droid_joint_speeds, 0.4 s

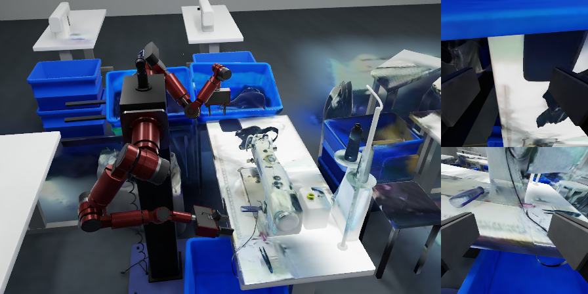R joints 55 -90 77 114 -55 -16 -139, 303 -430 58, 94 0 -35, 6 -99 15, 78. L joints -128 -117 79 -107 41 137 -67, 373 429 104, -1 -2 -100, 100 2 -1, 78. Camera 116 -1555 1228, 11 82 -56, 99 -14 0

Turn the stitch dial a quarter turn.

[0.13, 0.07, -0.04, -0.09, -0.25, -0.03, 0.77, 0.00, 0.00, 0.00, 0.00, 0.00, 0.00, 0.00, 0.00, 0.00]
